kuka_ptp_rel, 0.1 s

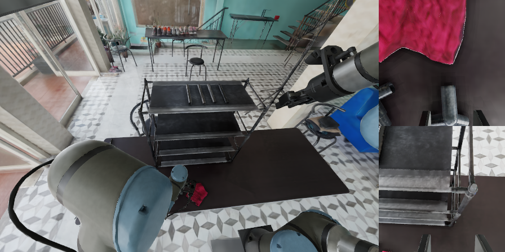R joints -74 -59 -103 -81 84 12, 400 -403 659, 48 1 -88, 3 -100 0, 45. L joints -124 -129 -127 -13 92 81, 312 -14 47, 0 1 -100, -91 42 0, 44. Camera 75 1 952, 64 -12 -76, -12 -99 6

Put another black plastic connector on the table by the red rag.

R: GRIP(45.7)
L: PTP_REL {A1 2.92, A2 2.01, A3 -1.68, A4 -0.26, A5 0.00, A6 0.51}
L: GRIP(43.8)
